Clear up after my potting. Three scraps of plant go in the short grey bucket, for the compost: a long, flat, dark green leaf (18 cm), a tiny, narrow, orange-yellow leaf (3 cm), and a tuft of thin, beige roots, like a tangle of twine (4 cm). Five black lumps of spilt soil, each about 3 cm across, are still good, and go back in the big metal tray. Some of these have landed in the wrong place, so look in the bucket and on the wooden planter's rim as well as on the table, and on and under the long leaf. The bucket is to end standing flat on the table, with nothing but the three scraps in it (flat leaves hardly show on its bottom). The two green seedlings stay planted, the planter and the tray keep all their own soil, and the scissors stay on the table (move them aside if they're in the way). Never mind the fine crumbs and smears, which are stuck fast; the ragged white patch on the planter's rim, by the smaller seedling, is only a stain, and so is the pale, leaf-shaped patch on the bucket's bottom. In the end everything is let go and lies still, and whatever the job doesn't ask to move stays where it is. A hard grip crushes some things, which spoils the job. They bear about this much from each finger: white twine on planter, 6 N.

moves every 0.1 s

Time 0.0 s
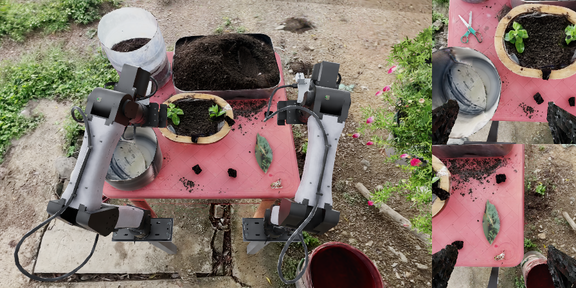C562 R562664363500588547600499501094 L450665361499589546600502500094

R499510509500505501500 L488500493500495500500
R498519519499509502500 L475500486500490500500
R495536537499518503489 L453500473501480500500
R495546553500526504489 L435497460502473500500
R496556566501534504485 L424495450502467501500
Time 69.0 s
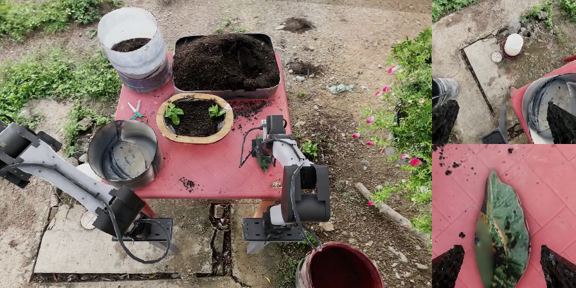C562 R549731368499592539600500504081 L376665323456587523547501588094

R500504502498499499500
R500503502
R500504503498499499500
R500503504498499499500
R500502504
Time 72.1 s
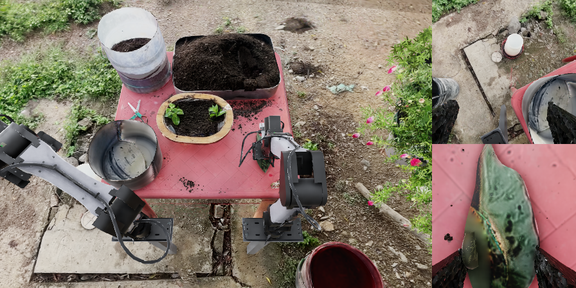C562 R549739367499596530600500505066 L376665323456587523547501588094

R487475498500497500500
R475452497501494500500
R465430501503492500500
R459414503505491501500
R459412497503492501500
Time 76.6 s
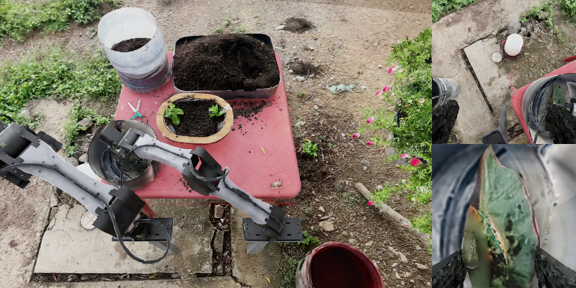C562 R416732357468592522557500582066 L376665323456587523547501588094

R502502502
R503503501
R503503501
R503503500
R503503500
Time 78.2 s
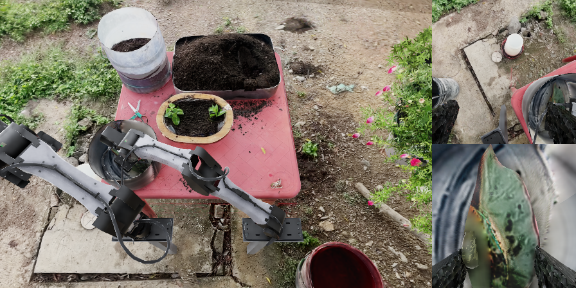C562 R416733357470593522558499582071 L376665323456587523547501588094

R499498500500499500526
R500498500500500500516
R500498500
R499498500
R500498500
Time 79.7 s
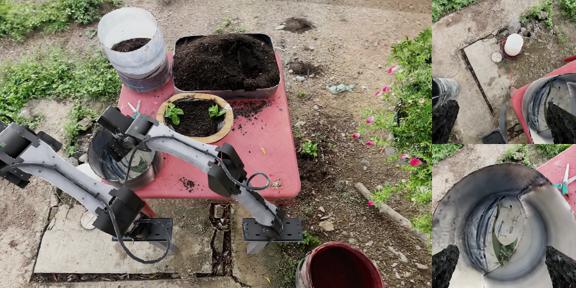C562 R422694354451581531558504582091 L376665323456587523547501588094

R566488497498512504494
R573496500497514503494
R577500500497516503492
R577502499497516503500
R577504497497516503494
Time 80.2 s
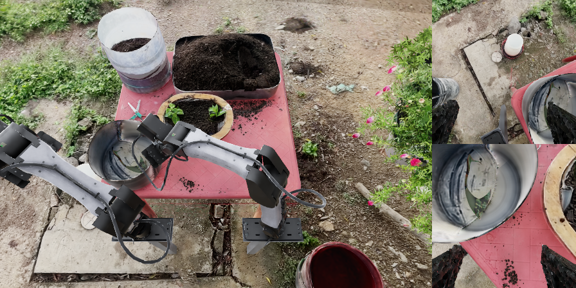C562 R455699349462587531570505571081 L376665323456587523547501588094

R578507496497516502500
R579510496496516501495
R580513495496516500500
R581516493495516499495
R584519489493515497500
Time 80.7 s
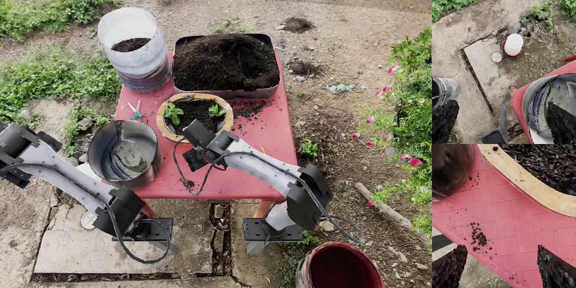C562 R489705347472590534584505555074 L376665323456587523547501588094

R585522486492514496494
R586525482490513495500
R586528479489510495494
R584529477489508494500
R583530475489507494494
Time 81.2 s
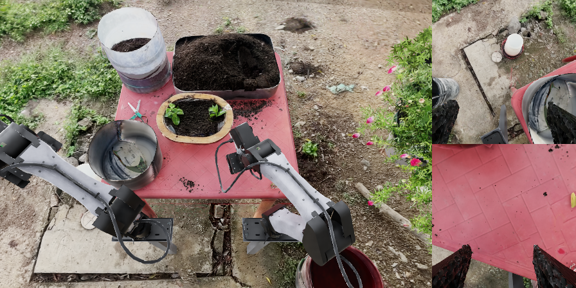C562 R525713345488594532595503530065 L376665323456587523547501588094

R580531473488505495500
R574532473488503496495
R568534474489500497500
R549534477491496499500
R535533482494494500500
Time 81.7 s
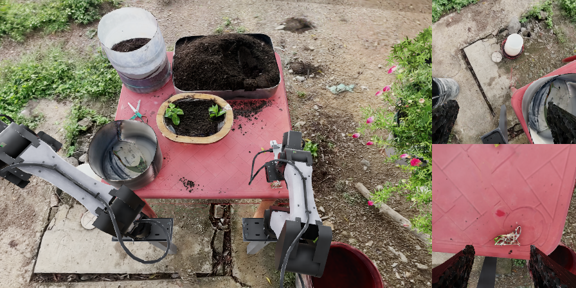C562 R558724336500598520599498511059 L376665323456587523547501588094

R515527489497492502500
R504520496500492503500
R497511500502493503500
R494507501502495503500
R493506499501496504500
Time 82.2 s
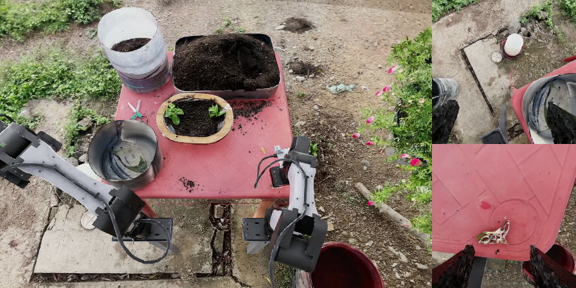C562 R562728335500598518599497516059 L376665323456587523547501588094

R493507498501497504500
R492507497500497504500
R492507497500498504500
R493505497500498504500
R496502499501499503500
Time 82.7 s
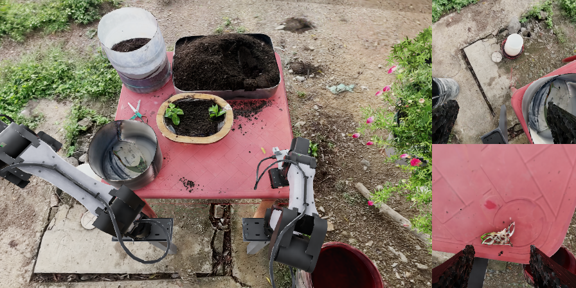C562 R560730334497598517598500518059 L376665323456587523547501588094

R498501500
hold
hold
hold
hold
R501502500503501499500
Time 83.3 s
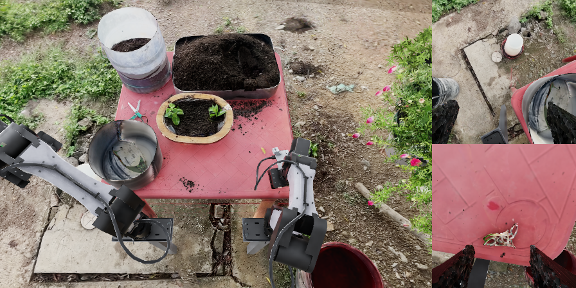C562 R560731334496598518598501518059 L376665323456587523547501588094

R501505500505502499500
R500505500505502499500
R501505502506503499500
R501505504507504499500
R501505503506504499500
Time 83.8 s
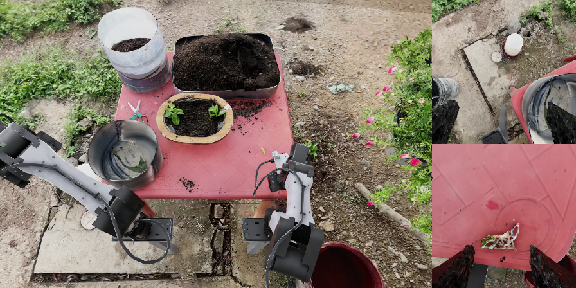C562 R560733333497597524598498518059 L376665323456587523547501588094

R501505504507505499500
R502505505507506499500
R502504504506506499500
R502505504500505501500
R502505505495504502500
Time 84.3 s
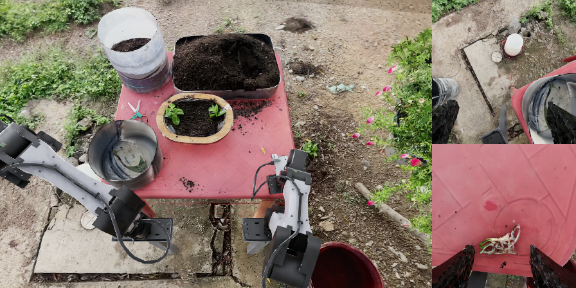C562 R560736333499596529599497515059 L376665323456587523547501588094

R501506504492503502500
R501506504491503503500
R503501509493503502500
R503500510494504502500
R500500500500500500500
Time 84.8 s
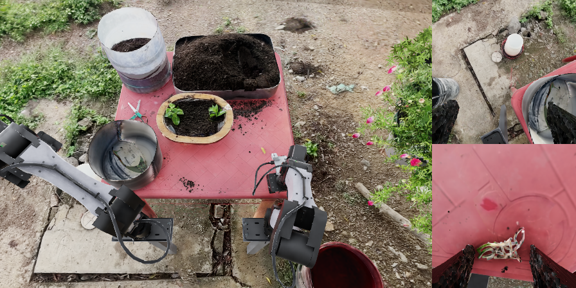C562 R560739333495598517599502515059 L376665323456587523547501588094

R500500500500500500500
hold
hold
R500500499498500501484
R500499499498500500484
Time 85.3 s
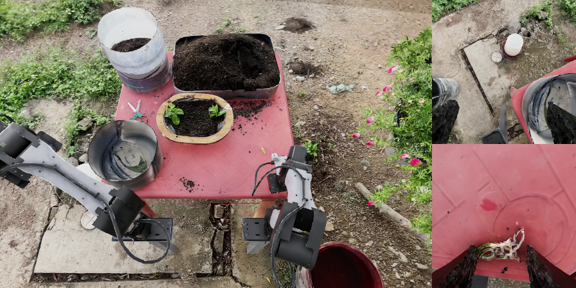C562 R560739333496598518599502515048 L376665323456587523547501588094

R500498500498500500479
R499498500499500500487
R499498500499500500493
R500498501
R500498501
R500498500
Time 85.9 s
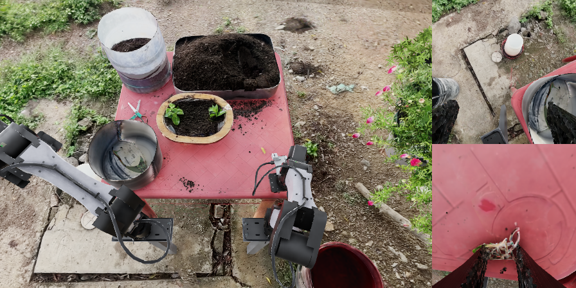C562 R560739333496598518599502514032 L376665323456587523547501588094

R500495500
R500492500
R500484500
R500478499
R500474498
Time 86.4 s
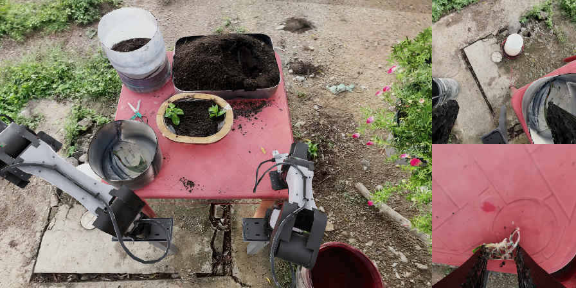C562 R560735334496598518599501515032 L376665323456587523547501588094

R499473497
R499482494
R499491493
R499497492
R499498494
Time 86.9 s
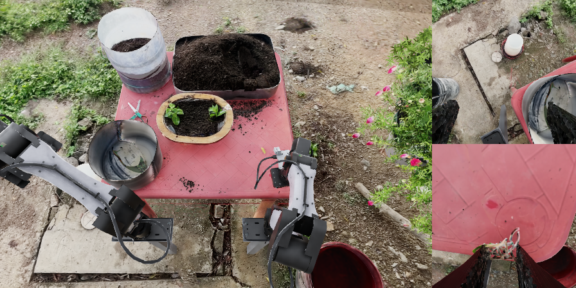C562 R560730334495598517599502515032 L376665323456587523547501588094

R499498497
R500498498
R500498499
R501498499
hold
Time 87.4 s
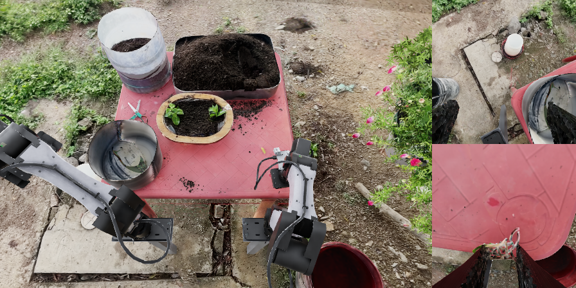C562 R560729333495598517599502515032 L376665323456587523547501588094

hold
hold
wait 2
R494488501501498500500
R487477502501496500500
R475457503502493501500
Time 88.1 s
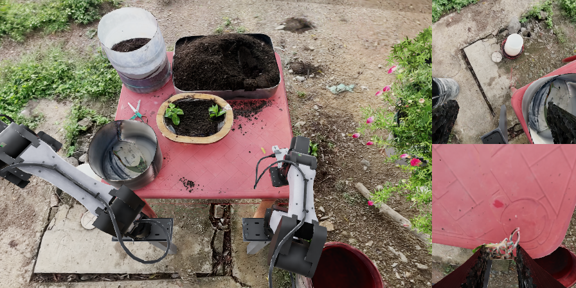C562 R557724335495598520598501519032 L376665323456587523547501588094

R467445501500492502500
R459438497499491502500
R455438493497492502500
R447451491496492503500
R443465493496493502500
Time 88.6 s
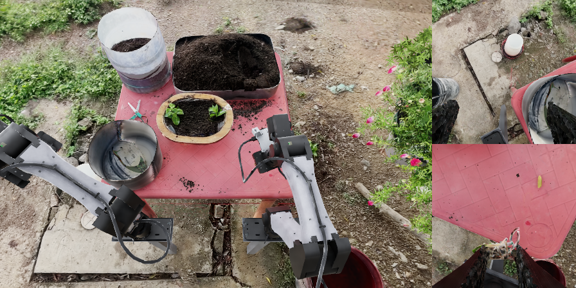C562 R537697338485595527591503541032 L376665323456587523547501588094

R434485497497492502500
R428496503499493502500
R422502510503493504500
R415500519508494506500
R409496525512493509500
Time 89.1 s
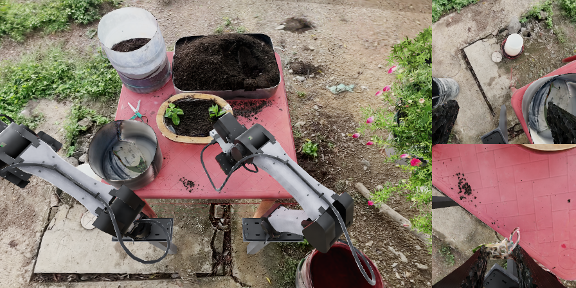C562 R507695336479596518579507561032 L376665323456587523547501588094

R404494528513492511500
R403495528513490511500
R401495527514489512500
R399495525514487512500
R398495524513486512500
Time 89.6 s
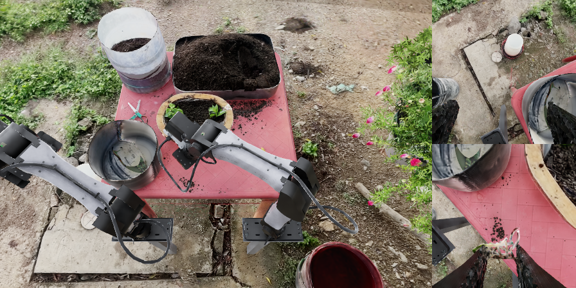C562 R471695342466591522566507575032 L376665323456587523547501588094

R398495523513485512500
R398496522514483512500
R398498519513482511500
R398499516513481511500
R406506514511482509500
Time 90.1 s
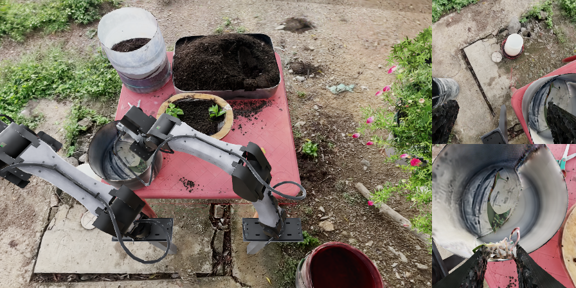C562 R435693350452584524549503587032 L376665323456587523547501588094

R416513511509483506500
R438530506505487501500
R457546502501489496500
R480564497497492490500
R489573496496494488500
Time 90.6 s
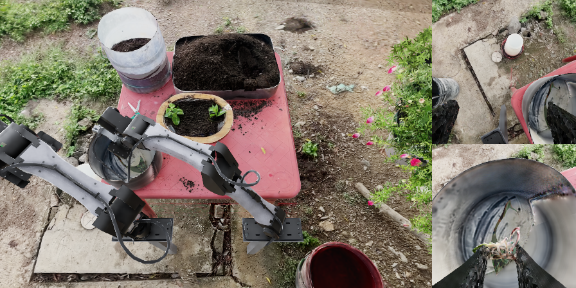C562 R416703354449583522538499592032 L376665323456587523547501588094

R494576495495496487500
R494576495495497487500
R495573495495497488500
R495568495495497489500
R496551495497497492500
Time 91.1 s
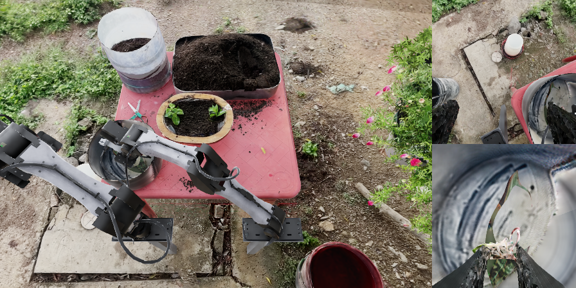C562 R416725354462591516538499593032 L376665323456587523547501588094

R495536496498497495500
R496524495499497497500
R495519496499497499500
R496519496499497499500
R496520495499497498500
R496520495499497498500
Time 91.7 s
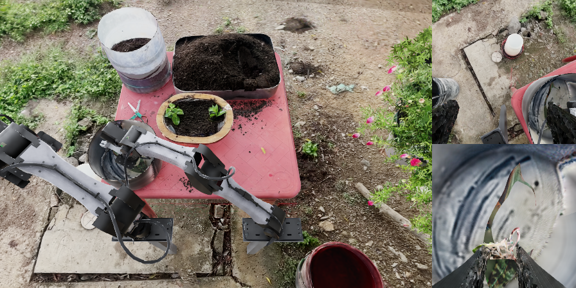C562 R416728354464592515537499593032 L376665323456587523547501588094

R496520495499497498500
R497518496
R497513497
R497504499
R496498501
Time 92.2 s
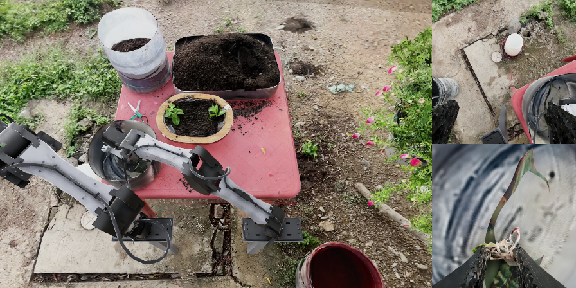C562 R416734352466593513535500594032 L376665323456587523547501588094

R496496501
R496496502
R497497501
R498498501
hold
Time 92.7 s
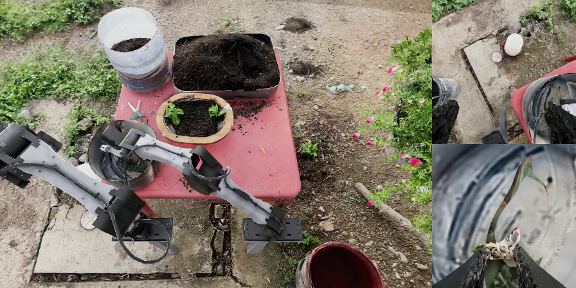C562 R415733353465593513535500594032 L376665323456587523547501588094

hold
hold
hold
hold
R501501500500500500526
R501501500500500500526
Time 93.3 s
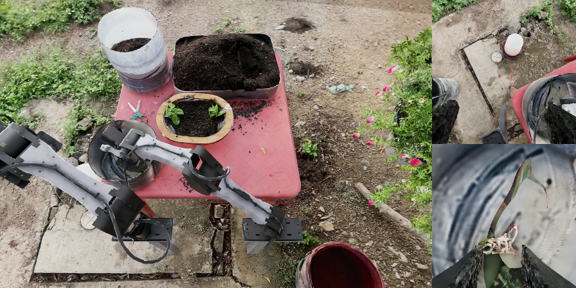C562 R415733353464592514535500594050 L376665323456587523547501588094

R501501500500500500515
R502501499
R503502499
R503501499
R508487501500502500500
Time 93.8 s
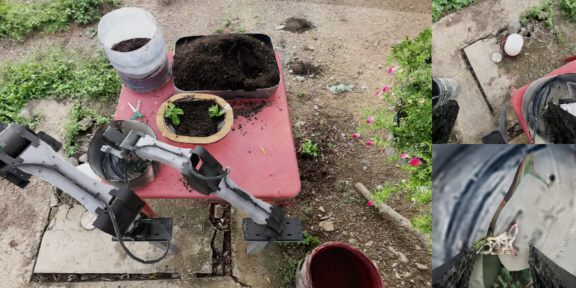C562 R415735353466593513535500594057 L376665323456587523547501588094

R513471503500504501500
R524445506501507502500
R532417510502510505500
R540395511503513506500
R549389515503516505500
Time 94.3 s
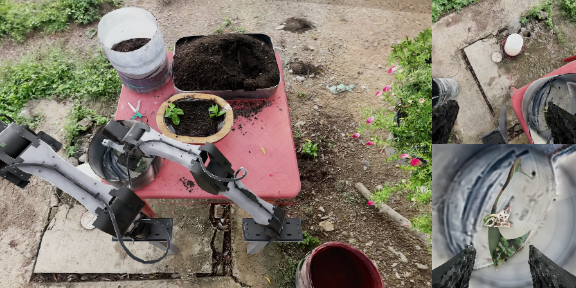C562 R422717352463592515538500592057 L376665323456587523547501588094

R558402517501518502500
R565418516500518498500
R574443516500518496500
R583461516500518495500
R595485516500518494495
